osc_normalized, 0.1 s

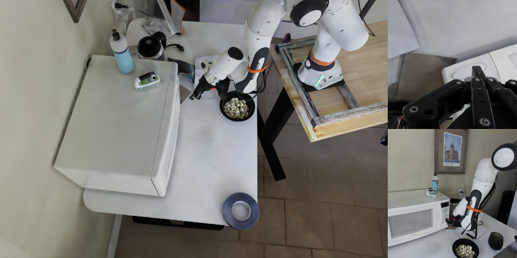R 617 -13 99, 52 -3 -85, 46 86 25, 0. Camera 782 720 1275, -10 -43 -90, -97 23 0

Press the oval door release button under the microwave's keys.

[0.031, -0.010, -0.061, 0.000, 0.000, 0.000, 1.00]
